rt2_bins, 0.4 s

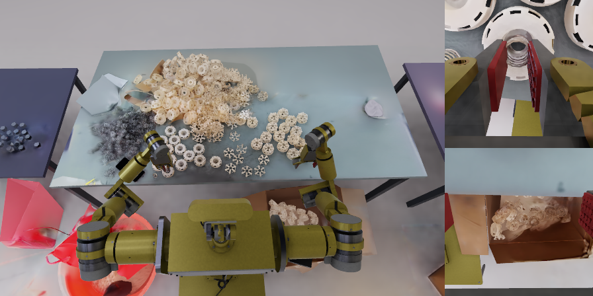R 409 -436 124, -2 -1 -100, 2 -100 1, 83. L 447 281 49, 1 0 -100, 13 -99 0, 16. Camera -118 4 1367, 46 -2 -89, -3 -100 0

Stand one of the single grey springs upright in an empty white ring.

0 128 128 128 128 128 128 0 128 127 126 128 128 128 202
